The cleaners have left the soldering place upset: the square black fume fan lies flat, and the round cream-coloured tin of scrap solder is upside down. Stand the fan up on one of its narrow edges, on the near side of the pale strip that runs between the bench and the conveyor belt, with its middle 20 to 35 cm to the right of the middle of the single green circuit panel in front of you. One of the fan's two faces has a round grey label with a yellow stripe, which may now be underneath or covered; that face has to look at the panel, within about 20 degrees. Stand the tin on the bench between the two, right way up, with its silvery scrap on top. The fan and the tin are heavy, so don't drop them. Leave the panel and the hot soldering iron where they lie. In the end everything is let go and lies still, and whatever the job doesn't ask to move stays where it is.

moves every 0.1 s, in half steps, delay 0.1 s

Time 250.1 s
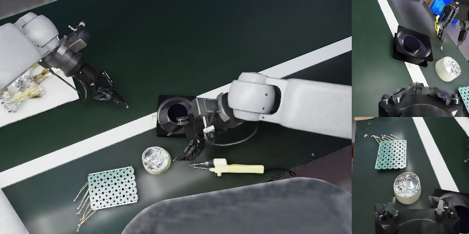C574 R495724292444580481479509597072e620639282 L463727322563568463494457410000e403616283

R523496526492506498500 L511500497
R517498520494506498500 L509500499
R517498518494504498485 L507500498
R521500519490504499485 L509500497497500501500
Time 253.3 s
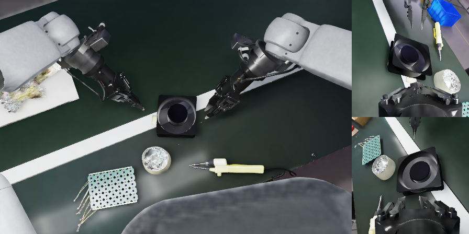C574 R519727316445574462502546589029e615626288 L475727320563566459494451413000e408616287

R506504506e491488510 L504500501
R506504506496502499500e489486509 L504500501
R508502509 L504500499
R506502508498502499500 L504500499497498501500
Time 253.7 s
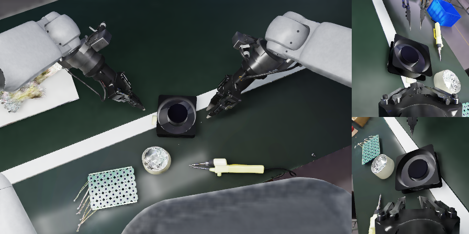C574 R521727317445574461503548587029e614625290 L475727320563566459494451413000e409616287

R503500505 L504500499
hold
hold
hold
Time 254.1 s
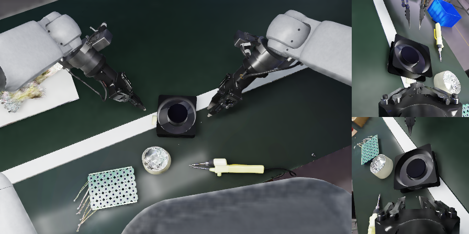C574 R521727317445574461503549587029e613625290 L476727320563566458495450413000e409617287

hold
R496512501 L506510500
R491522501 L511520499
R487528500500502500500 L513526500
R489526501 L512526502501502498500
R489520501 L512522502
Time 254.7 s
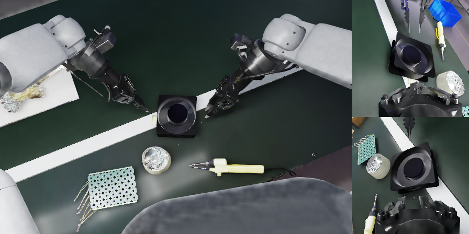C574 R519732317445574461504549587029e612627292 L477731320563566458495450414000e410619288

R487516502 L513518500
R486514504 L513516500
R487512502 L513514500
R489510503 L510514501
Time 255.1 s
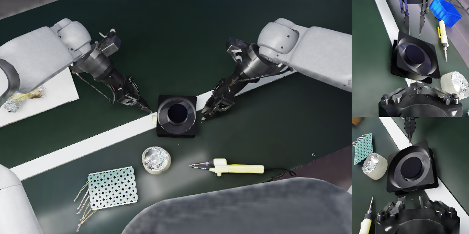C574 R517736317445574461505549587029e610628294 L480735320563566458494450414000e412623290

R489510503 L510512501e496520499
R491506503e489494509 L508508502e492518498
R489502503e489490509 L508504502
R490500505 L508502502
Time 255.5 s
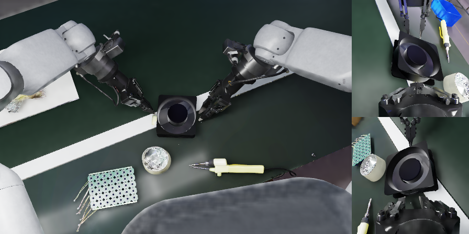C574 R515737317445574461504549587029e608629295 L482736320563565458494450414000e412625290

R490500505 L508502500
R491500503 L511500499
R491500503 L511500499
R489498503 L511500499
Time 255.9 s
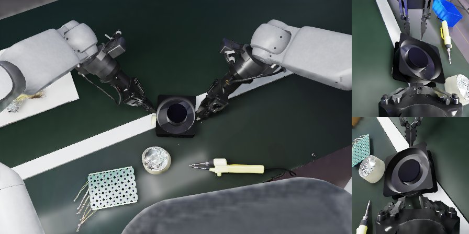C574 R514737318445574461505549587029e607628296 L483737320563566458495450414000e412625290

R486494504 L513498500
R482492505 L515496500e496510499
R480490504 L518494502e494510498
R477488505e487488508 L521490500
